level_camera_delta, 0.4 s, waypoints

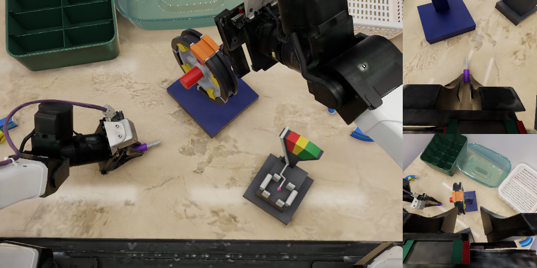R 59 558 356, -48 56 68, 81 -2 58, 62. L -141 829 261, 83 47 29, 33 0 -95, 14. Camera 848, -1 94 33, 100 1 0

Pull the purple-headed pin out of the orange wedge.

R487494507504498504499 L500500500500500501524
